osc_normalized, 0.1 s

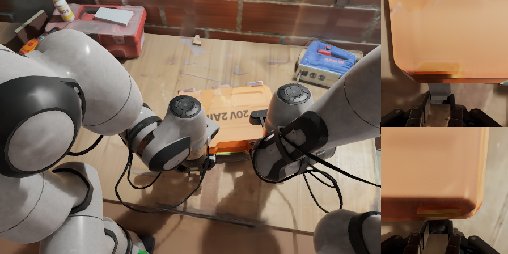R 321 -119 23, -1 1 -100, 22 -98 -1, 31. L 265 104 27, 0 0 -100, 22 -98 0, 32. Camera -107 -6 915, 51 14 -85, 15 -99 -8

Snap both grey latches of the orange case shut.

[-0.003, 0.002, -0.002, 0.006, -0.002, -0.002, 1.00, 0.000, 0.000, 0.000, 0.000, 0.000, 0.000, 1.00]
